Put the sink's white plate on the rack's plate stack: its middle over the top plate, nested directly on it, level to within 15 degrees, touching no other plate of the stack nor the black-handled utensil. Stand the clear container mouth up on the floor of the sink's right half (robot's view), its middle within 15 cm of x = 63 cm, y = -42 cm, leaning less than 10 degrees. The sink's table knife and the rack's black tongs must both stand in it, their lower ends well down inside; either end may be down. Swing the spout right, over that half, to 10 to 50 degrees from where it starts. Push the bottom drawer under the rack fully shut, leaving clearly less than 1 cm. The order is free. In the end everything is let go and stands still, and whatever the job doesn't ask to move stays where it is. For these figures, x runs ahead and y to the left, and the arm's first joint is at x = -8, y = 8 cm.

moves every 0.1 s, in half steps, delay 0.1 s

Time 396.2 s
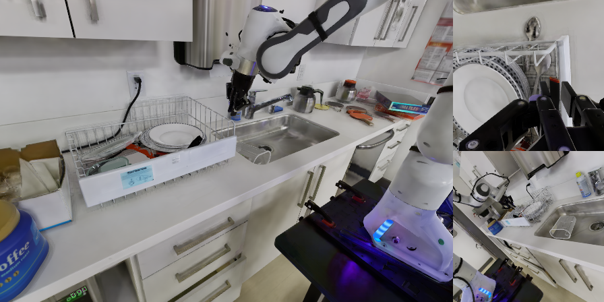C530 R516575450485595528551532420020e617465376

R581530516494492500500
R584534520494490500500
R573530517494492500500
R565526513494494500500
R555522508496496502500
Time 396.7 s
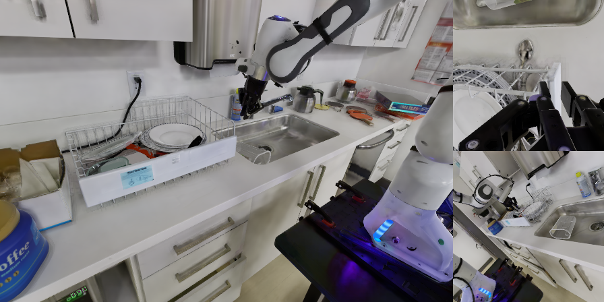C530 R528580456485596525556529422020e620464376

R551520506
R546518505496496502500
R542516501
R536512499
R532510498
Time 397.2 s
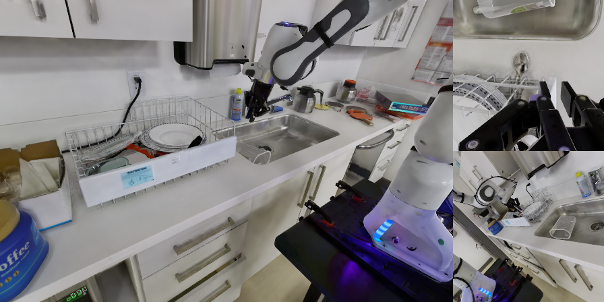C530 R534583459485596524557528423020e620464376

R530510498
R530512498
R532512498496498502500
R528510496
R522508492
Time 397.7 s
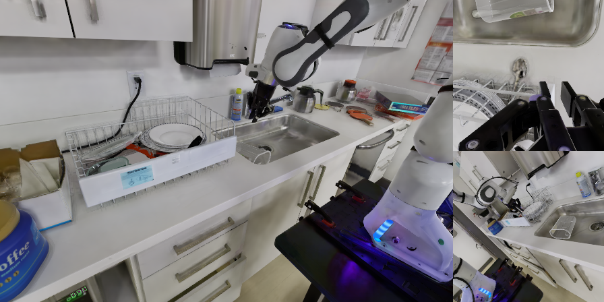C530 R537585461485596523558528423020e621464377

R517506491
R513506489
R513504489
R513504489
R513504491
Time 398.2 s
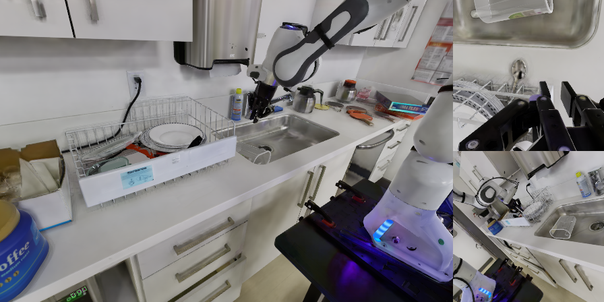C530 R538585461484596523558528423020e621464377

R512500493
R508496493
R502496496
R498496496
hold
